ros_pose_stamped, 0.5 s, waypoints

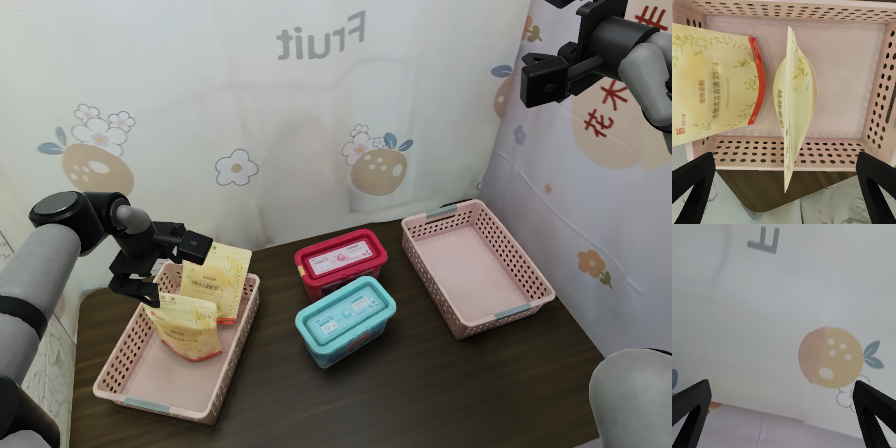R 495 -272 588, 95 27 -13, 6 25 97, 89. L 520 274 211, -7 -9 -99, -91 41 3, 89. Camera 32 109 831, 64 -18 -75, -27 -96 0
right_pose: {position: {x: 0.4945, y: -0.2721, z: 0.5881}, orientation: {x: 0.381, y: 0.648, z: 0.478, w: 0.453}}
right_gripper: {position: 0.0891}
left_pose: {position: {x: 0.5196, y: 0.2740, z: 0.2113}, orientation: {x: 0.541, y: -0.839, z: 0.019, w: 0.056}}
left_gripper: {position: 0.0891}

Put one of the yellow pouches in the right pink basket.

right_pose: {position: {x: 0.4945, y: -0.2721, z: 0.5881}, orientation: {x: 0.381, y: 0.649, z: 0.478, w: 0.454}}
right_gripper: {position: 0.0898}
left_pose: {position: {x: 0.5183, y: 0.2706, z: 0.1973}, orientation: {x: 0.541, y: -0.839, z: 0.019, w: 0.058}}
left_gripper: {position: 0.0690}
